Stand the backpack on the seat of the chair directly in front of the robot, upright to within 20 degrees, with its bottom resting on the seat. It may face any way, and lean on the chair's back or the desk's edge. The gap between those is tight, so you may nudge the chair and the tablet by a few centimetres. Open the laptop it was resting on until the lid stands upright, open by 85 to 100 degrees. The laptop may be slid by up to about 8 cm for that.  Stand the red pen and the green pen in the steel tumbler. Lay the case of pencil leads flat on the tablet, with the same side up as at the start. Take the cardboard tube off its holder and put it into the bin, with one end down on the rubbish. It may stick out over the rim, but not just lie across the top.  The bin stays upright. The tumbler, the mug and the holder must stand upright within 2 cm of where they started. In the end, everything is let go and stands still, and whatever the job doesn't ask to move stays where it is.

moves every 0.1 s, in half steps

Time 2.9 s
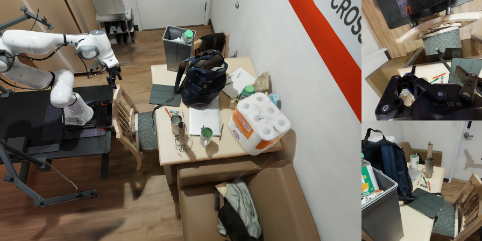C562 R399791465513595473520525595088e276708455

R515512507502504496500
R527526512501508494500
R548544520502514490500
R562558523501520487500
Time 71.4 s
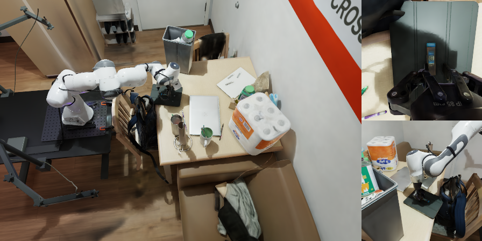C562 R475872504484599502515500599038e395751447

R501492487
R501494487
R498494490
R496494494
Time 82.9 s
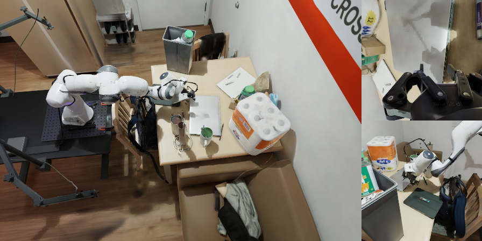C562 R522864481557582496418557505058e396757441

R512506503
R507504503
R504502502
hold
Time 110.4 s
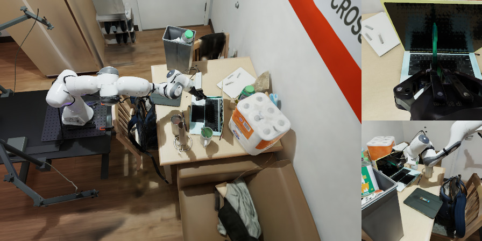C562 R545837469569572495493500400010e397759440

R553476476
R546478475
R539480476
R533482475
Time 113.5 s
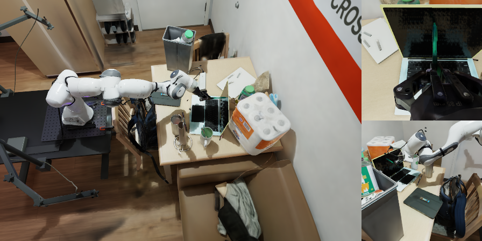C562 R552834467570571494491501400010e398765442

hold
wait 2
R474498499
R451496502
R428484498500510504490
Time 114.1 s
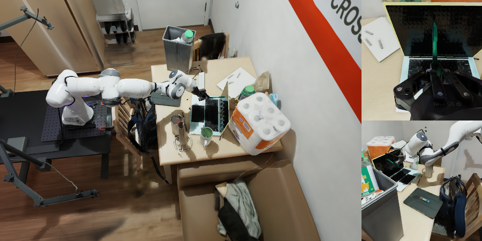C562 R549834468570572495492501400010e397761440

R412474491500520509490
R417460485502532516490
R425452477500542520490
R436446478503548523490
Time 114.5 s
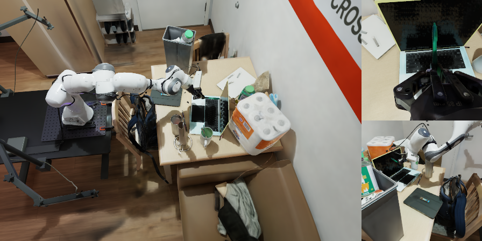C562 R539830465563576487478501402010e393749439

R442446483506552525490
R448448490509552524490
R451450496510552522490
R457454498512552521490
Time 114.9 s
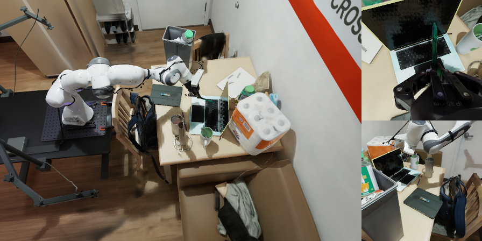C562 R530822462548584475455499411010e390741442

R461452498515552520490
R470450499518552519490
R474450499519552517490
R476450500519552515490
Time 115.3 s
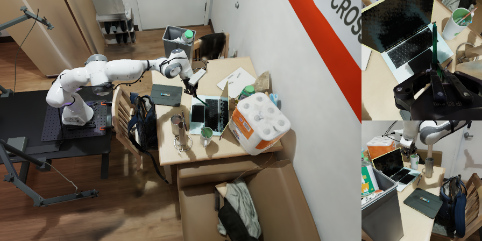C562 R523815459532590470434498425010e389738444

R477452503522552514490
R476452505523552513490
R478452505526552512490
R478454505526552512490
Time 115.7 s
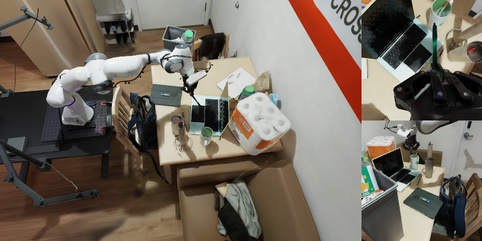C562 R517808456518594472418498443010e389738446

R480456506528552511490
R481460509529552509490
R481464509530552507490
R481466509532552506490
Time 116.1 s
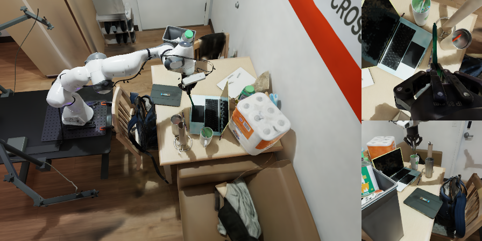C562 R511799455507597479406499465010e389738447

R481468509532552506490
R480466506533552504490
R479464504534552502490
R476460500533552500490
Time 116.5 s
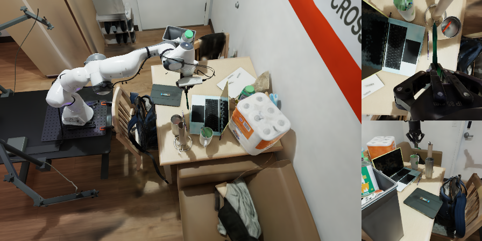C562 R507794454501600491401500489010e388737444

R470454498533552500490
R467452496530552501490
R464454497529552500490e453440463
R469462495528550497490e448438465
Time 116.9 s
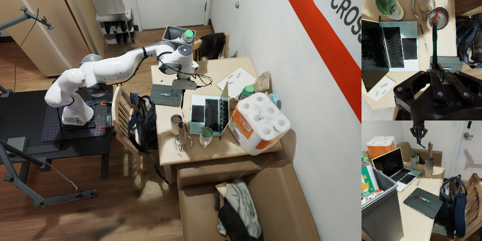C562 R503787452501600506401500515010e384732438

R476468494525550494490
R485478484524552491490
R491486481522552490490
R499496478522552490490
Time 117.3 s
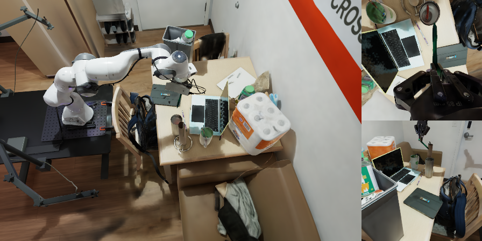C562 R501784450507598517408500539010e377724433

R505502478521550488490
R514508478522550486490
R521512477523550484490
R527516475521550483490
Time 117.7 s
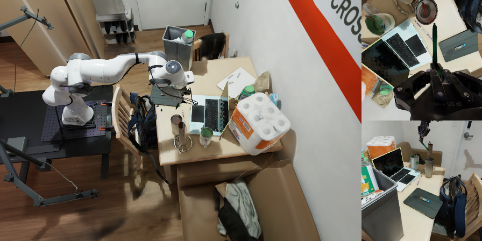C562 R503787445518595524420500560010e372720430

R532518473519550482490
R528516471518550480490
R524512471518550480490
R514508469516550479490
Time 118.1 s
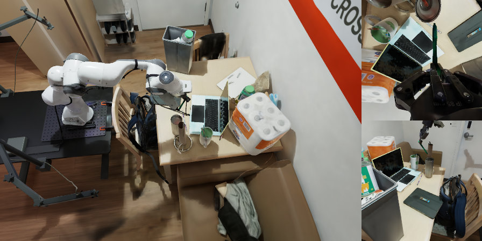C562 R508792439533591527437500578010e368718427

R505502465514552478490
R494498464513552477490
R483494464511550476490
R473490464509550475490
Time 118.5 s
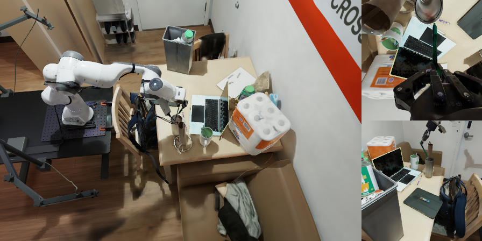C562 R508795433549584522459499591010e362713428

R465486465506548476490
R471482476504536482490
R473480481503530484490
R482476487502526486490
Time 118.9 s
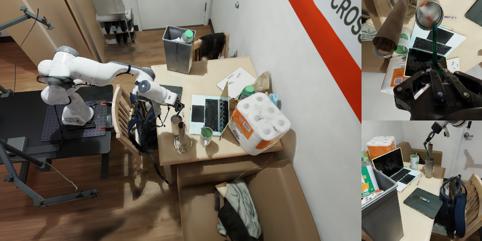C562 R502796428559579514477500597010e356709431

R488476488502524486490
R493476492502520486490
R497476497503518488490
R499476497503516488490
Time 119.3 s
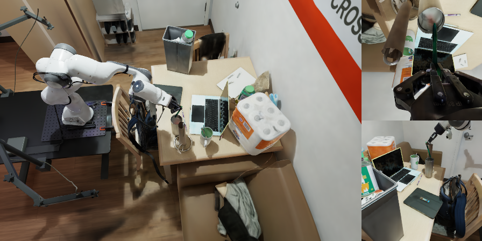C562 R499796425564577508487501599010e353706433

R502474496503516488490
R503474497501516487490
R507474503502510490490
R513474510501506492490
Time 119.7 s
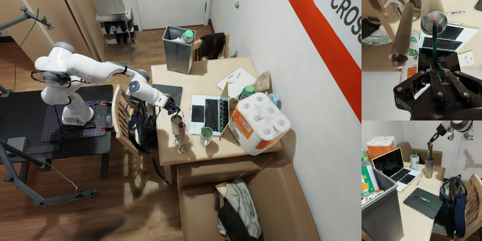C562 R497797422567575503494501600010e352705435

R517472516502502495490
R521470516502500495490
R521472516502500495490
R523472517502500495490
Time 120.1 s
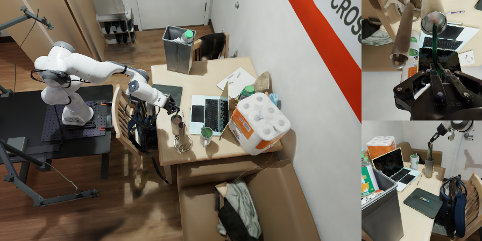C562 R496796422567574503495501600010e352705435

R521476516
R520480514
R515488507
R509496500
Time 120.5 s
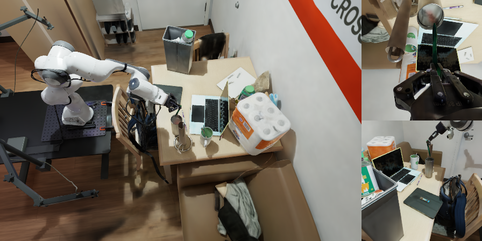C562 R499793424569573503495500600010e352705436

R504502495
R503506497
R503506499
R504506502
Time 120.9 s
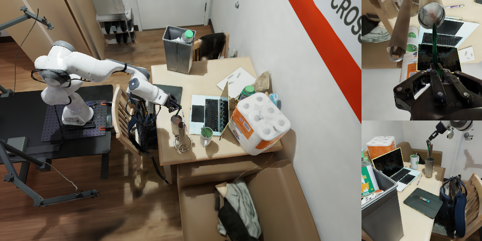C562 R499792424569573503495500600010e352705436

R503506503
R503506503
R502504501
hold
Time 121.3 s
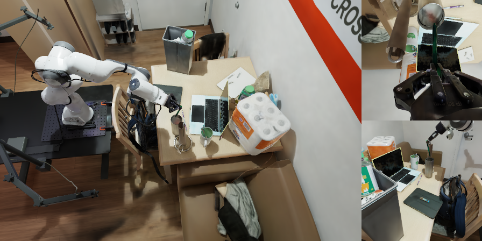C562 R499793424569573503495500600010e352705436

hold
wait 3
R497514501
R496528500
R494556499
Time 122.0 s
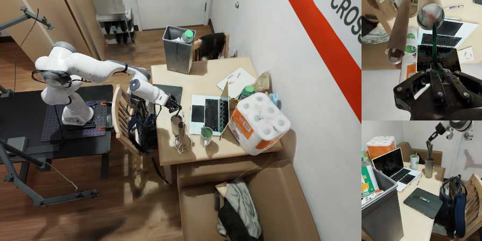C562 R499795424568573504495499600010e353706435

R489580500
R490580498
R487588499
R488590497495500498490
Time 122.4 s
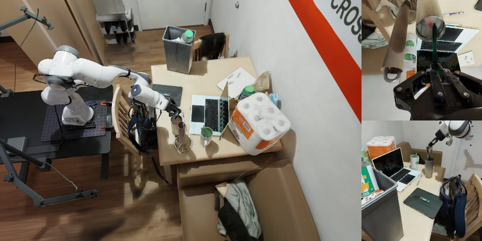C562 R498807424567574505496497600010e357709431

R488578497493498497490
R487578499493498497490
R487574499494498495490
R488568497494498495490
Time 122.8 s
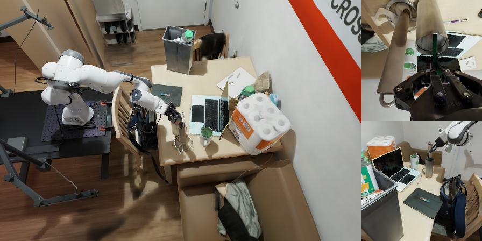C562 R497818424567574505496498600010e362713428

R490556498494498495490
R492546499495498498490
R494536499495498498490
R496528500493498497490
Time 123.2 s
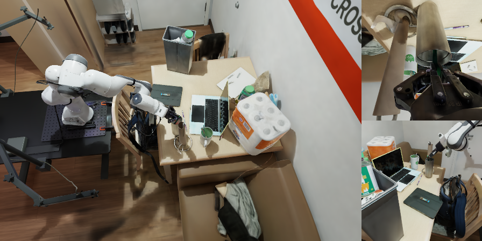C562 R496826424567574505496497600010e366717425

R496520500494498495490
R498518499494498495490
R496514498494498495490
R496516498495498496490
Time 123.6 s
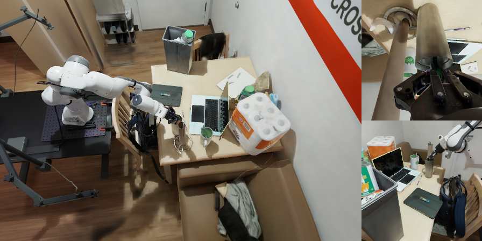C562 R496829424567574504496498600010e367718424

R496516498495496498490
R498514499495496498490
R499508497494498495490
R501502498494498495490
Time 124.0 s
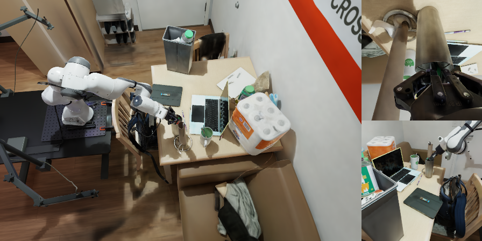C562 R495832424567574504496498600010e368720423

R501498498494498495490
R501498498495498496490
R501496498495498496514
R501496498495498496510
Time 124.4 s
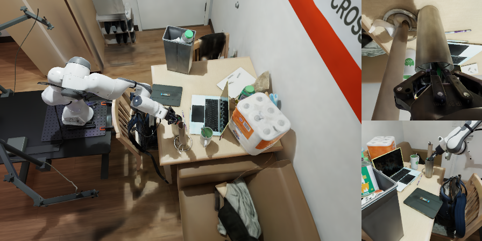C562 R495832424568573504496498600014e368720423

R499498497495498496510
hold
R496502500
R495502502
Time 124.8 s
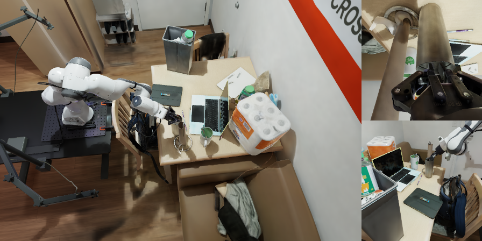C562 R496831424569572503495500600020e369720423

R495500502
R496498500
hold
hold
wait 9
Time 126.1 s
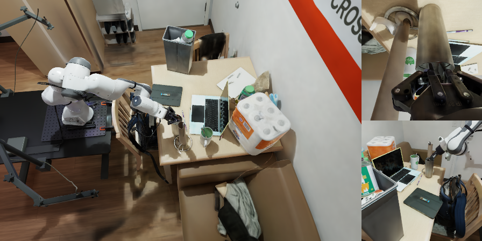C562 R495831424569572503495501600020e368720423

hold
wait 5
R499488502
R497476503
R490448502
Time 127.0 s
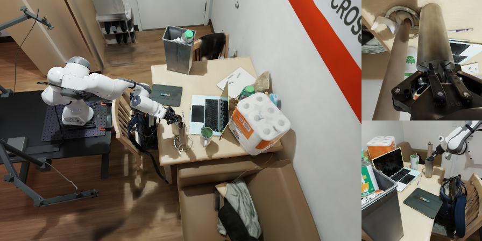C562 R495830423570572503495501600020e367719424

R483424503
R470408489500506504512
R459402475499514506512
R444406455500528509530
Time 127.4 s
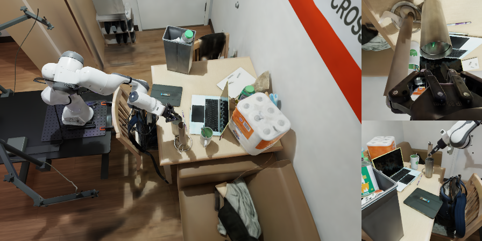C562 R493817421569572500499501600032e360712428

R434410442502538510521
R435420440502540510539
R451436463502532505530
R460446473503528503521
